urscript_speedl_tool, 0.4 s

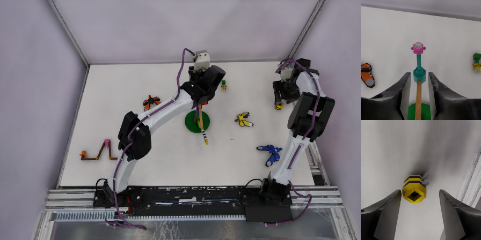R 474 924 597, -1 96 29, 99 -2 10, 55. L 42 745 612, -18 37 91, 98 2 19, 24. Camera 968, -3 88 48, 100 3 0

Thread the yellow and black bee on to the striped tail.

speedl(in_tool([-0.001, 0.001, 0.002, 0.00, -0.01, 0.00]), a=5) # right
rq_move(90) # right
speedl(in_tool([-0.001, 0.001, 0.001, 0.00, 0.00, -0.01]), a=5) # left
rq_move(189) # left
